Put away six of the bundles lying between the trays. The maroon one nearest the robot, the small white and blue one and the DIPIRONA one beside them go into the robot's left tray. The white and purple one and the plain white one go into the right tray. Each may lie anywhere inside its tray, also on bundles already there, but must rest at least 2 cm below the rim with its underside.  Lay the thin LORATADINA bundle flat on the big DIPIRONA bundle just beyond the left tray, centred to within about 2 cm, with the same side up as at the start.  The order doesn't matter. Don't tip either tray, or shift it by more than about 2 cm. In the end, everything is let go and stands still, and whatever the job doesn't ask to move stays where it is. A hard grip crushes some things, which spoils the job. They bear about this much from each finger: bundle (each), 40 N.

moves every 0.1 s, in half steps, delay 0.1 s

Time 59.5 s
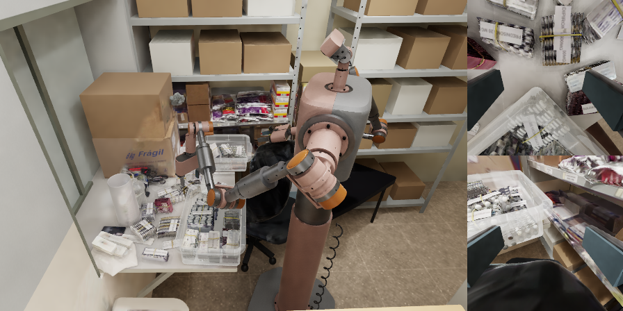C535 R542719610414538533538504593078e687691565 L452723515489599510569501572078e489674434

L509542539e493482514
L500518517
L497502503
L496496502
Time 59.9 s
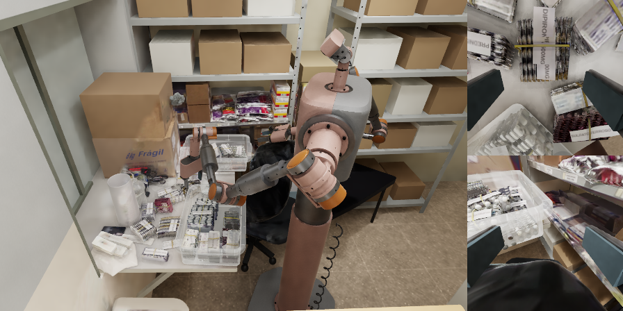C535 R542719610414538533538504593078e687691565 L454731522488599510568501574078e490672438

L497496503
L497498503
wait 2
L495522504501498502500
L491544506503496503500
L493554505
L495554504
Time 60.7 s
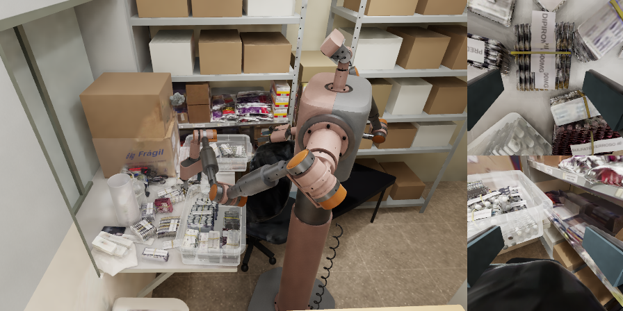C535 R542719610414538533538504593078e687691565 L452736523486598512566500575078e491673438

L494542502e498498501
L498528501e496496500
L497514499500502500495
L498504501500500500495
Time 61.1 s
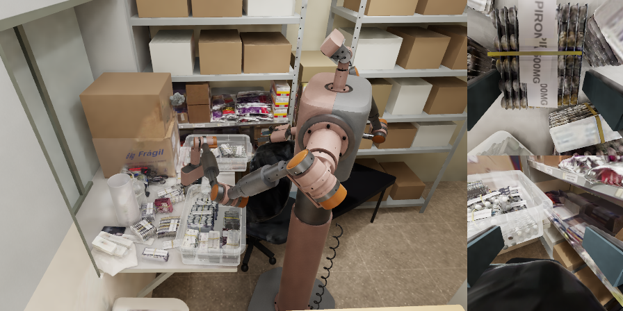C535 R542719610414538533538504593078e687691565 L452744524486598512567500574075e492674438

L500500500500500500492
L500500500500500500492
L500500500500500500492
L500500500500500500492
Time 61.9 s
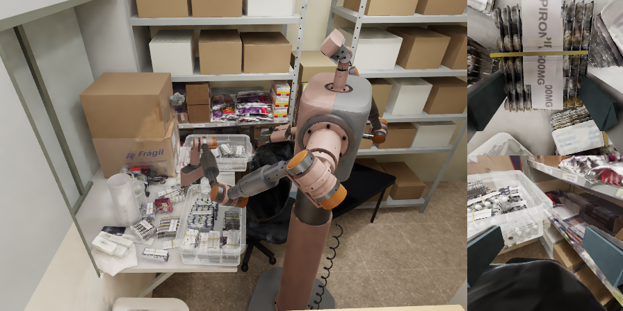C535 R542719610414538533538504593078e687691565 L452744524486598512567500575064e492674438

L500500500500500500506
hold
hold
hold
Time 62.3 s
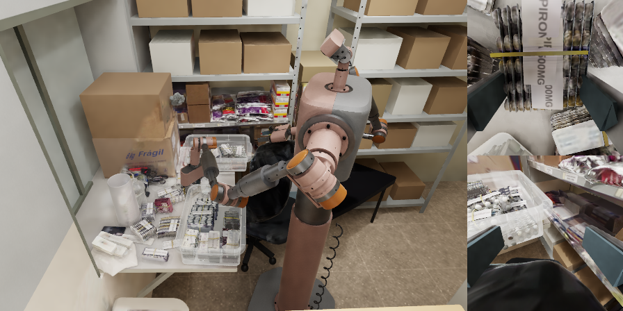C535 R542719610414538533538504593078e687691565 L452744524486598512567500575064e491674438

L499482498
L498464496
L500436496501504502500
L499416492501506502500
L500398485501520502500
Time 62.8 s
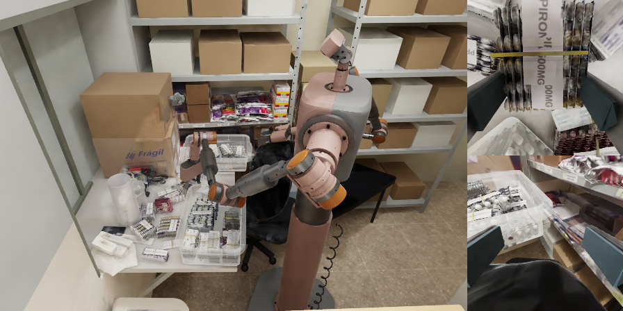C535 R542719610414538533538504593078e687691565 L452732523486598512568500573064e488671436

L502386480503536501500
L505394465503542501500
L512406454503542501500
L524438436502544499500
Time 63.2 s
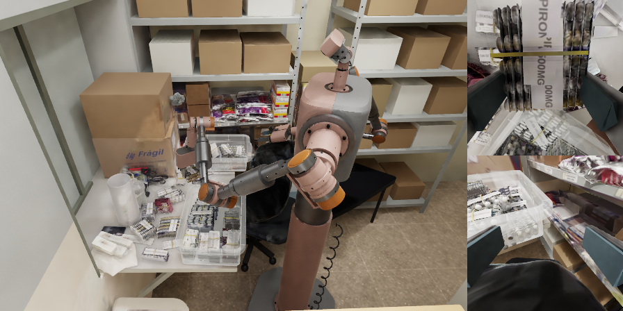C535 R542719610414538533538504593078e687691565 L454711516490598517587500549064e481668428

L530464421500544500500
L543482409500544500500
L550488406500548500500
L552498414500540500500
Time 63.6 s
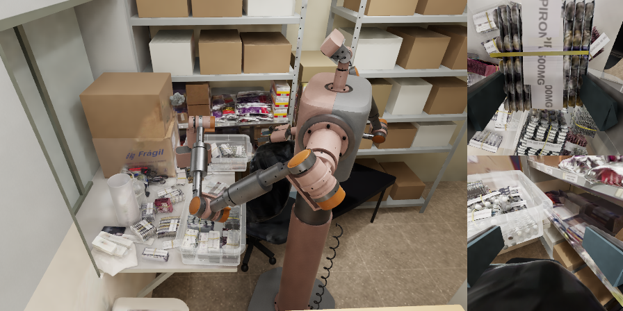C535 R542719610414538533538504593078e687691565 L463705499497598520599500515064e477670413

L550506426500532500500
L540536449498526501500
L528560467498520501500e532548468
L518580482500510500500e543558478
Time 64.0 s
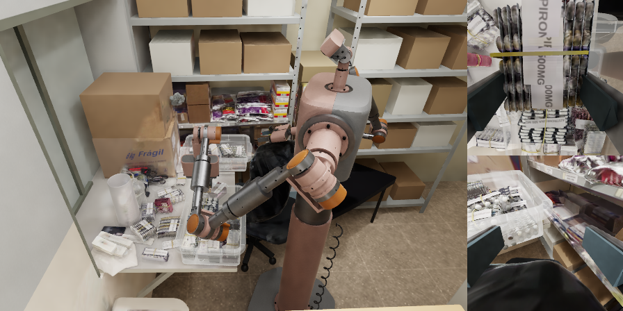C535 R542719610414538533538504593078e687691565 L471709488500598519600500496064e478674402

L510590494
L506576498
L503558497
L501540497e528530506
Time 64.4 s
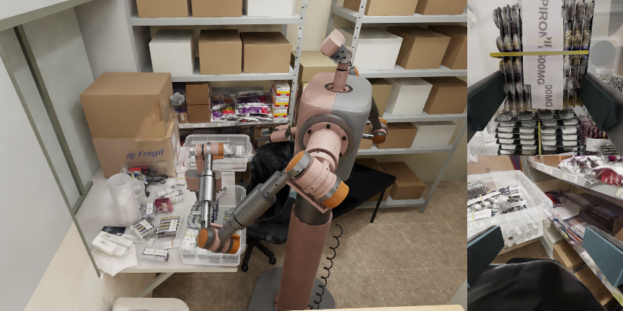C535 R542719610414538533538504593078e687691565 L473727486501598520600500494064e485684397

L500530500e529528512
L501516502499500498514
L500504500499500498513
hold
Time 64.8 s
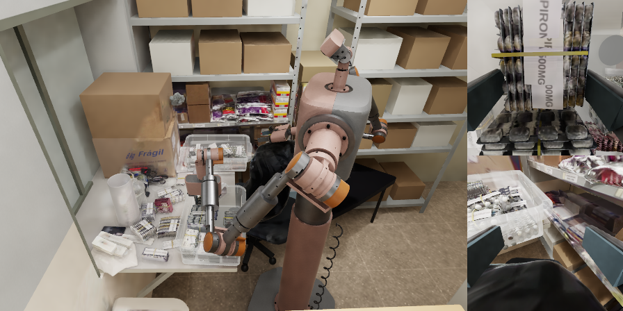C535 R542719610414538533538504593078e687691565 L472731486501598519600500493075e488687397

hold
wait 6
R488496477498494496500 L501482497
R476494456500488494500 L500464496
R459484426500474489500 L497444493
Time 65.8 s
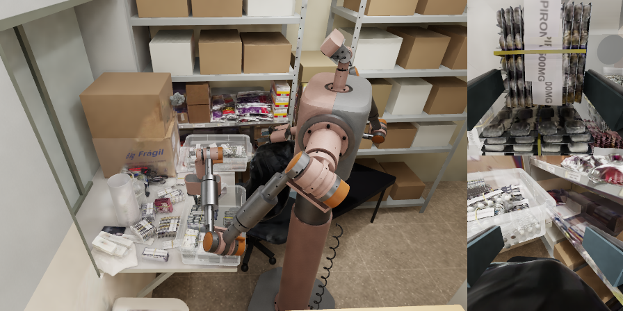C535 R541719607414540531535503593078e685692567 L472729485502598518600500494077e488687398

R446480403498464484500 L494432490498500501500
R441478397500456478500e416552581 L468430470e480478499
R438478396502452478500e385558588 L446432453503500501500e478474477
R438480400504450477500 L430446440
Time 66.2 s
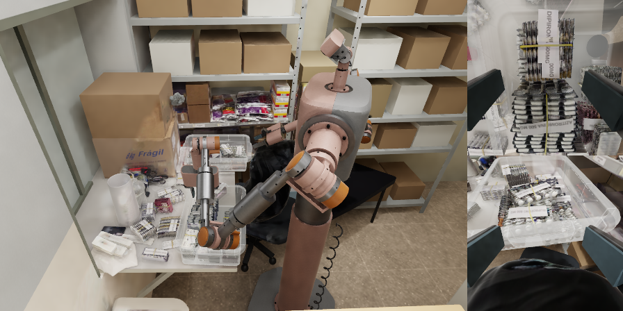C535 R530716587415553507508501600078e671700580 L469715481502598518600499493077e484682398

R439482402507446475500 L421460433504500500500
R437484404510446477500 L436474448
R437492404513446478500 L455486464
R436498405515446479500 L480494482
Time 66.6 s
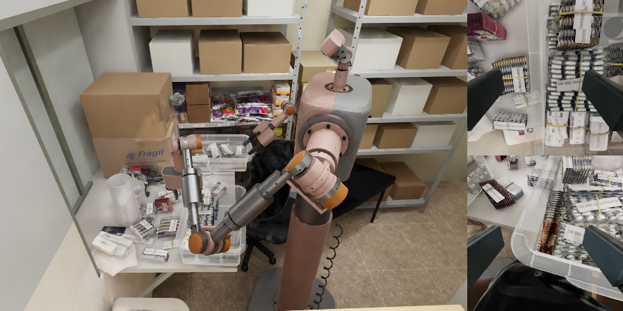C535 R518714566430568479469498595078e637708596 L455708469502598520600500493077e479677389

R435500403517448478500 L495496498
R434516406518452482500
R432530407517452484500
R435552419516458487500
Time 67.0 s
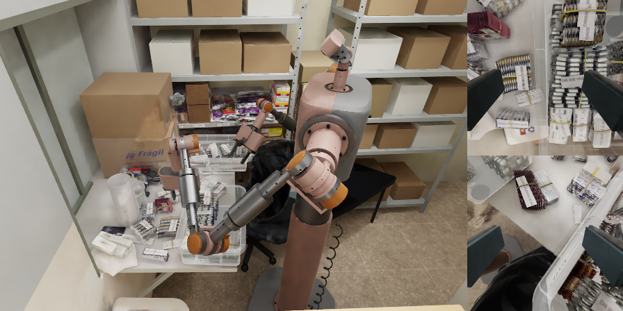C535 R505717547452581466435494576078e602706597 L453707468502598521600500493077e479676388

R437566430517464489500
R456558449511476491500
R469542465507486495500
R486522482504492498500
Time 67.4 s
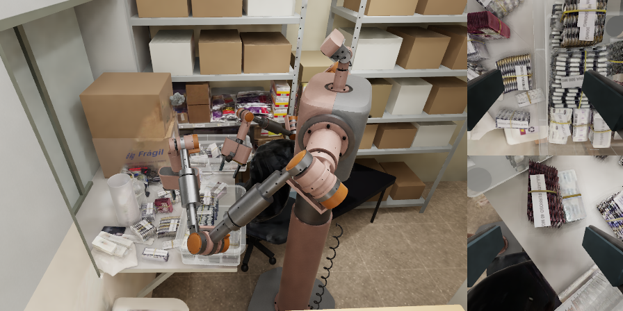C535 R494729533468588465418493557078e585702591 L453707468502598521600500493077e479676388

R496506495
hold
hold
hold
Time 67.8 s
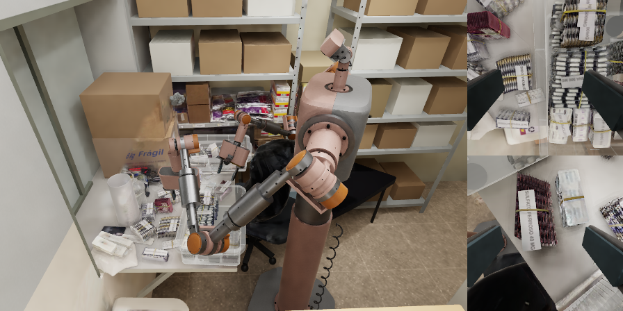C535 R493730533468588465418492556078e583701590 L453707468502598521600500493077e479676388

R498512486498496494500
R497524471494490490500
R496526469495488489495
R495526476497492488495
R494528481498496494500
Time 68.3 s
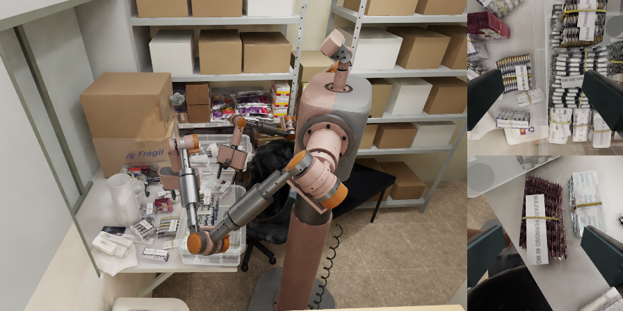C535 R493735527477589460413500550074e580700588 L453707468502598521600500493077e479676388

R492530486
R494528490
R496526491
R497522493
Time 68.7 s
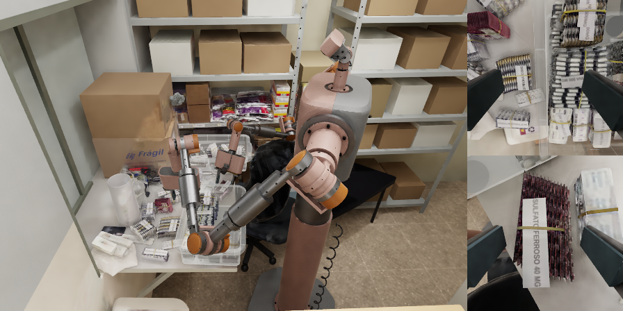C535 R491740525478589460413501549074e579700586 L453707468502598521600500493077e479676388

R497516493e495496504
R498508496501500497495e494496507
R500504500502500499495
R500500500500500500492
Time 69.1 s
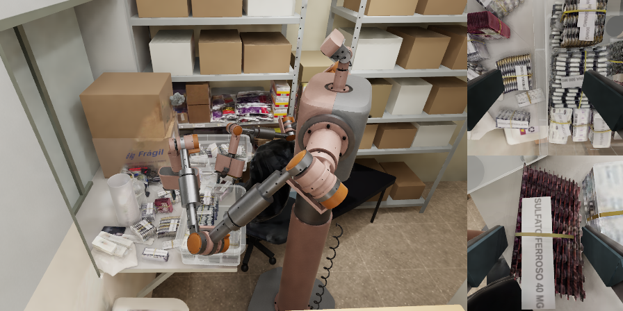C535 R491743524479589460413501549070e579700586 L453707468502598521600500493077e479676388

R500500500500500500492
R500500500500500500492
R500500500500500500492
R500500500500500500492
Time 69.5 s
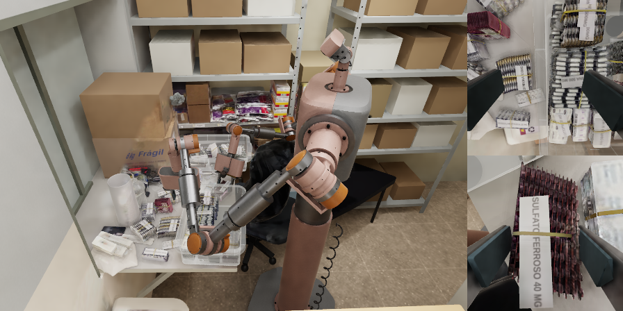C535 R491743524478589460413501549057e579700586 L453707468502598521600500493077e479676388

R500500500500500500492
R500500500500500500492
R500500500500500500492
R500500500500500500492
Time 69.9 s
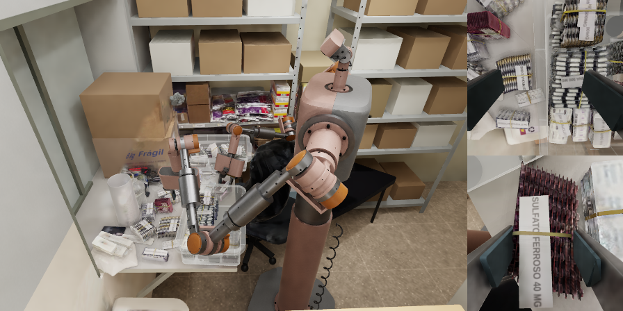C535 R491743524478589460413501549047e579700586 L453707468502598521600500493077e479676388

R500500500500500500492
R500500500500500500492
R500500500500500500495
R500500500500500500506
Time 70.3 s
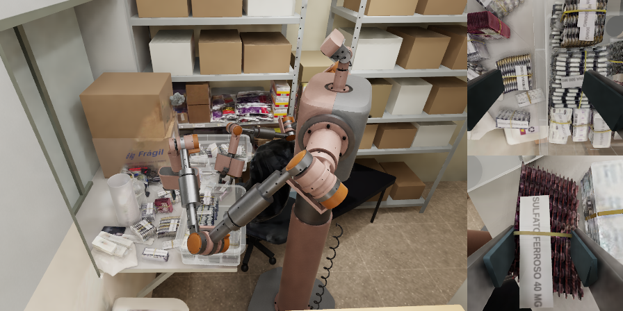C535 R491743524478589460413501549046e579700586 L453707468502598521600500493077e479676388

hold
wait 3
R501482508
R502466514
R500438526498498501500
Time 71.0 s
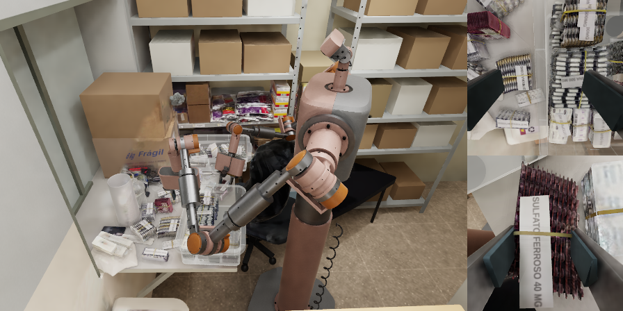C535 R492740525479589460413501549046e578698587 L453707468502598521600500493077e479676388

R501414534498496501500
R496394532498488501500
R493382526499480503500
R488398498499482503500
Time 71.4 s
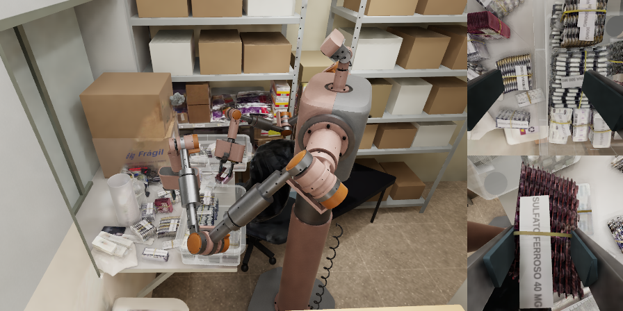C535 R492720531483589457409502541046e571693590 L453707468502598521600500493077e479676388

R485422474498482501500
R490448428498476501500
R495468396498472501500
R505484379497468499500
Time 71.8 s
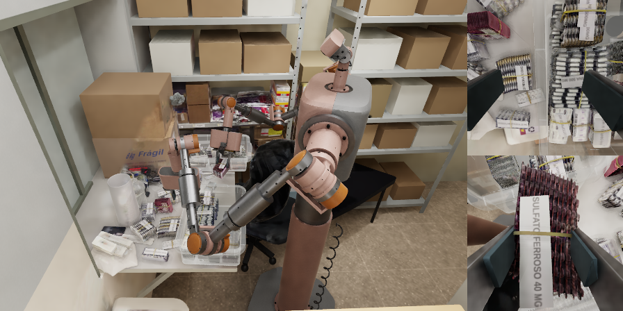C535 R490708518490588454403502525046e560685585 L453707468502598521600500493077e479676388

R512494374497468499500
R522504373499468498500
R527512375499470498500
R532528388500474500500
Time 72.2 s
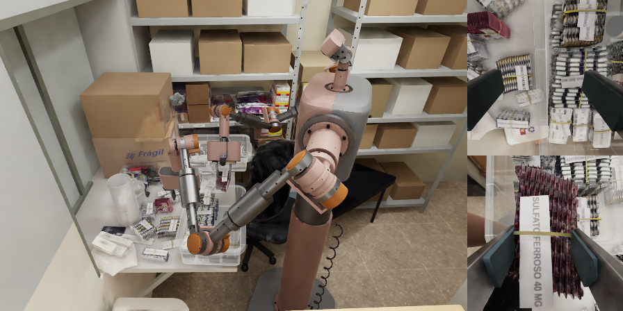C535 R493708493502588452400503502046e554680571 L453707468502598521600500493077e479676388

R537540399500478500500
R529560434500484500500e495494487
R522580463502486499500
R512572487502494499500
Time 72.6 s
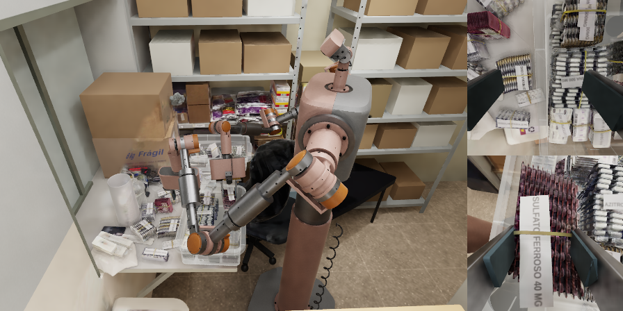C535 R499720477508587452401502488046e553679564 L453707468502598521600500493077e479676388

R506560498
R502542499
R501532502
R500514500501500497514
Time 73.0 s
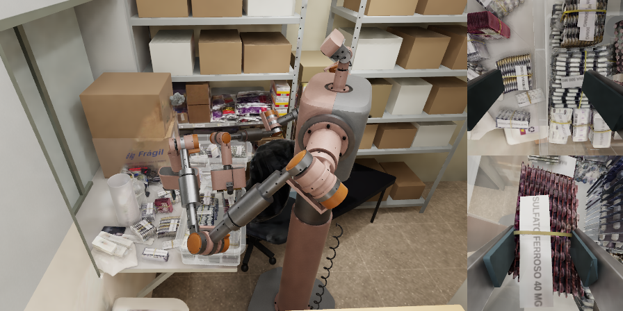C535 R500729477508588452401502488046e555681564 L453707468502598521600500493077e479676388

R500504500501500497514
hold
hold
hold
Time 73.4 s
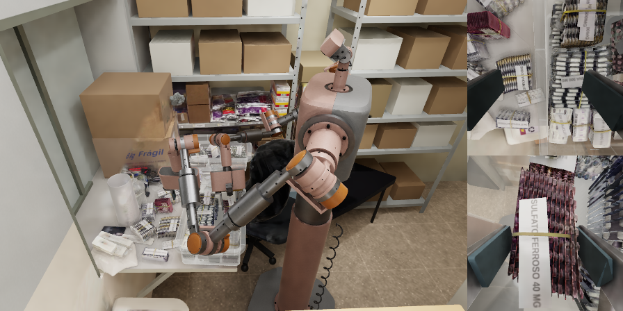C535 R500730477509588452401503488059e555681565 L453707468502598521600500493077e479676388

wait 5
R500480506
R499460513
R494436533499502503500
R491422551501506502500
R487438585503516501500 L505502522
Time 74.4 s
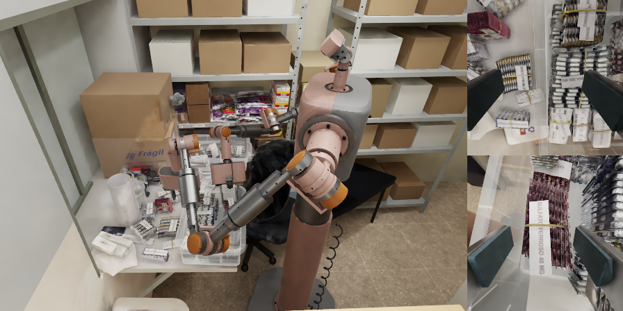C535 R499719483508588453401503490059e554680570 L453707468502598521600500493077e479676390

R482456611503524503500 L510504546498502501500
R480474627505532502500 L518506581498510501500
R480482631507536501500 L524510607498514501500
R482484630507538501500 L530510622496516500495
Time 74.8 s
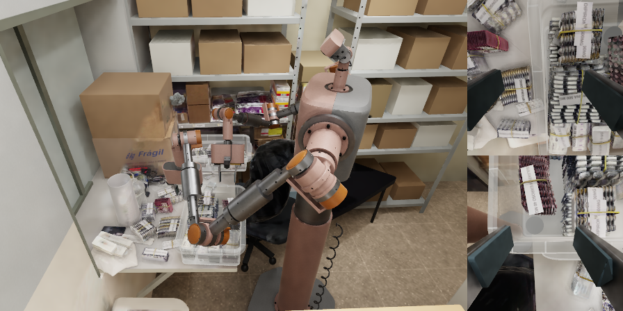C535 R496712504498589455400502509059e555680583 L456708480502598519599500489077e478675398

R482484630504540500500e536518561 L533510625496518500495
R482486630504540500500e537518554 L534512626496520502492
R481484629504542500500 L533518623496520502492
R482486630504540500500 L533534608496518500492
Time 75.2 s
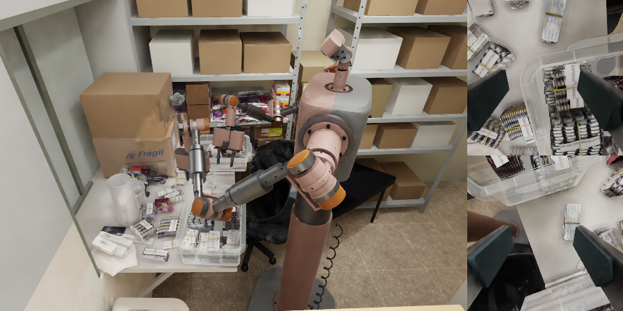C535 R492708534484591462409501542059e563683598 L463712509505599515597500474066e480670422

R481486633504538498500 L534546594496516500494
R482488630504534498500e523500540 L534572568496512502500
R482488626504528498500e521498535 L532592547496512502500
R486490594502520499500 L526578526497510499500
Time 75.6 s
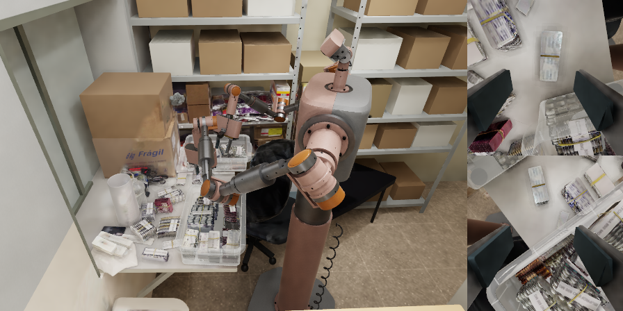C535 R488706558477592469421501561059e567683607 L469723524505599514594500465060e485667436

R490492567502512499500 L518556512
R496496534 L509528505
R499498509 L504508500
hold
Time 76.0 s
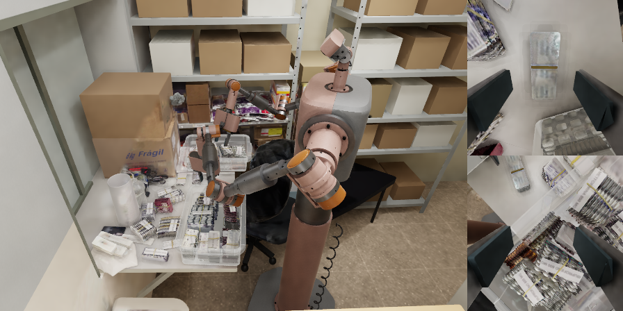C535 R487705570476593472426501567059e569682612 L471733526506599512593499462060e488670438

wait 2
L502524504
L502548506
L503556503
L503556503
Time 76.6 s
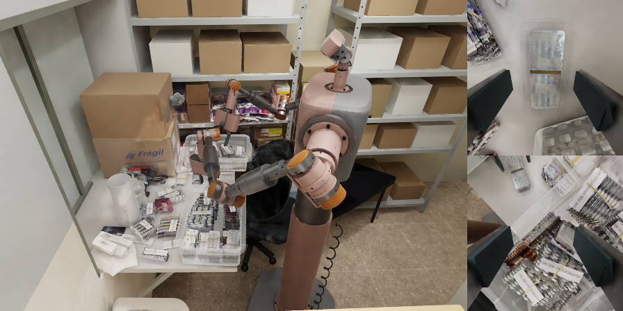C535 R487705570476593472426501567059e569682612 L471739526506599512593499462060e490671439

L503542503
L503528503e517514506
L503514501500500500495e515512505
L503504501500500500495
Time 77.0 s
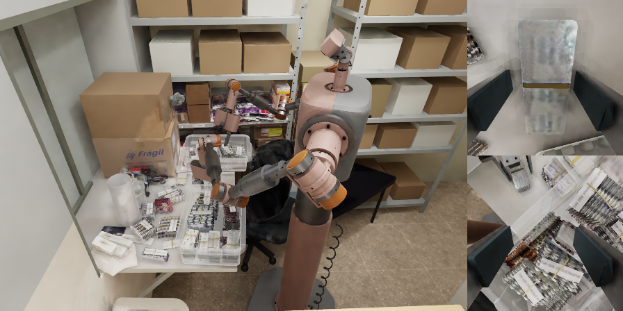C535 R487705570476593472426501567059e569682612 L472747527506599512593499462058e492674440

L500500500500500500492
L500500500500500500492
L500500500500500500492
L500500500500500500492
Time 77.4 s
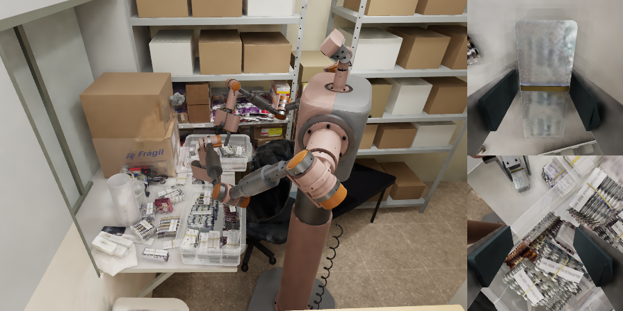C535 R487705570476593472426501567059e569682612 L472747527506599512593499462045e493674440

L500500500500500500492
L500500500500500500492
L500500500500500500492
L500500500500500500492
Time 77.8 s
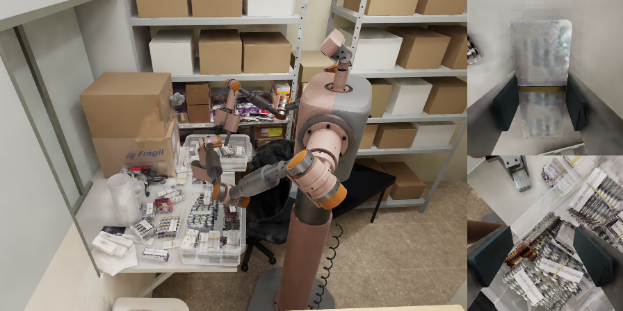C535 R487705570476593472426501567059e569682612 L472747527506599512593499462033e493674440

L500500500500500500492
L500500500500500500492
L500498500500500500495
L500500500500500500495
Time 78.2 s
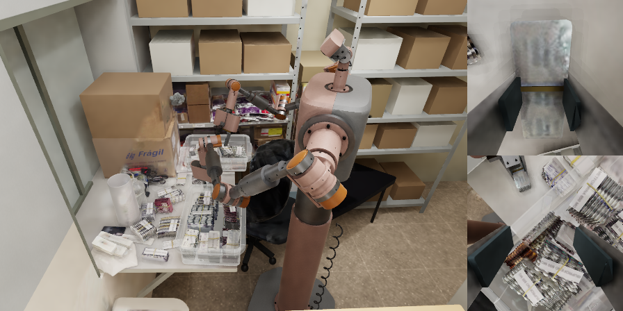C535 R487705570476593472426501567059e569682612 L472747527506599512593499462031e493674440

L500500500500500500506
hold
hold
hold
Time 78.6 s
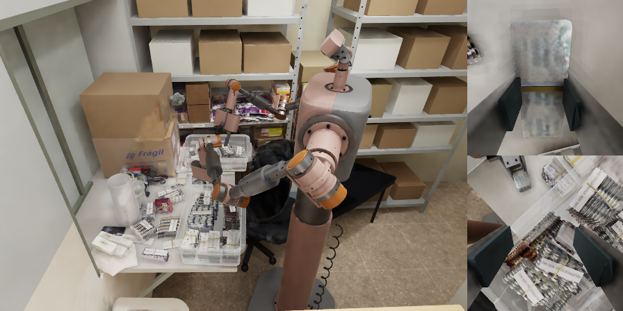C535 R487705570476593472426501567059e569682612 L472747527506599512593499462031e493674440

L501482502
L502462506
L502430510
L503406512
L502384506501498502500
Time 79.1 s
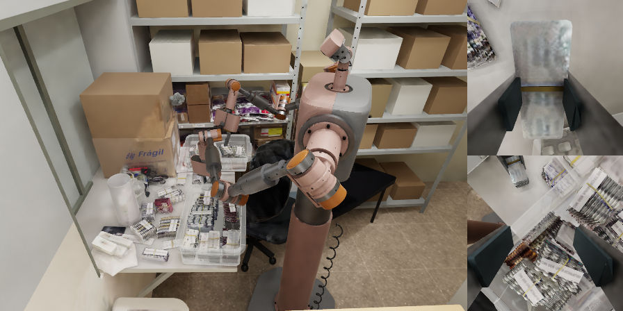C535 R487705570476593472426501567059e569682612 L472737528506599511593499462031e491671441

L500370496501494502500
L497392476501494502500
L493418457500494500500
L490456422500492500500e463506435
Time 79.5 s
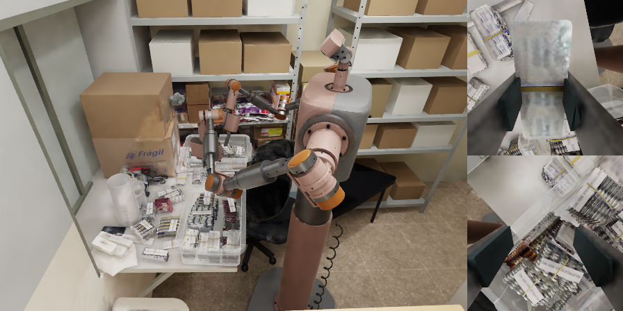C535 R487705570476593472426501567059e569682612 L473712524505599511594499467031e486667437

L487482393500490500500e462526405
L482498371499488503500
L485504368498486501500
L486504365500486500500
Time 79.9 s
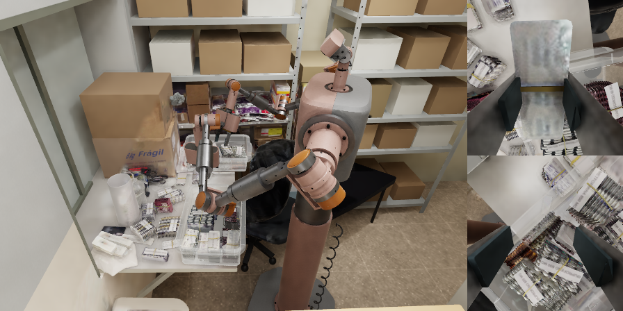C535 R487705570476593472426501567059e569682612 L470709500503599511597500476031e481672419

L488502365500484500500
L488502365500484500500
L488500365501486502500
L490500364503486501500
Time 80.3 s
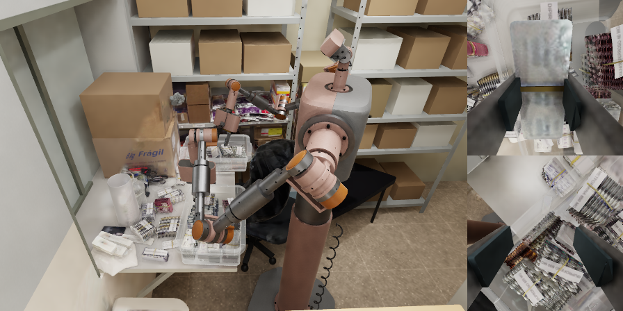C535 R487705570476593472426501567059e569682612 L467709472501599513599500487031e481679394

L487498363502486499500
L487506367500488500500
L487514373500490500500
L491538404
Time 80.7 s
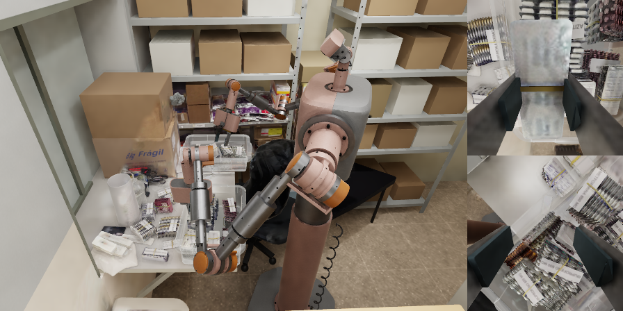C535 R487705570476593472426501567059e569682612 L465711444501599514600500495031e486681371

L493558436
L499562466
L502558484
L502542495
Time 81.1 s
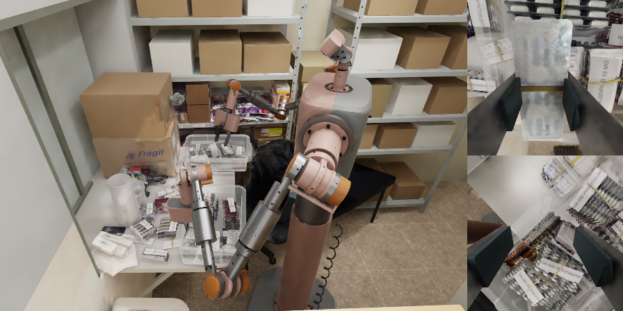C535 R487705570476593472426501567059e569682612 L464722436500599514600500496031e493683359

L501532497
L500516500500500500517
L500504500500500500517
L500500500500500500505
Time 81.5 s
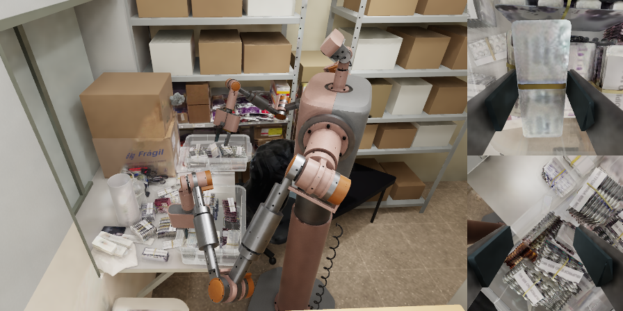C535 R487705570476593472426501567059e569682612 L464726436501599514600500496048e496685357

hold
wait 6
R519498520498504501500 L501480497
R538498541499510503500 L500460496
R562500568497520503500 L495440509
